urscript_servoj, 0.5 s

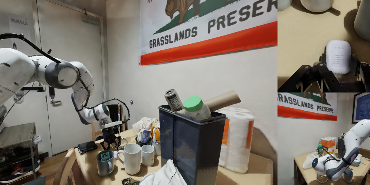R joints 13 43 17 -100 -49 105 -27, 540 141 15, -4 -68 -73, -100 8 -2, 46. Camera 248 -463 481, 63 77 -12, 78 -63 0
servoj([0.2347, 0.7586, 0.3047, -1.7515, -0.8574, 1.8329, -0.4766])
rq_move(121)

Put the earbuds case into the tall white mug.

servoj([0.2091, 0.6212, 0.3300, -1.8465, -0.8132, 1.8374, -0.4797])
rq_move(238)
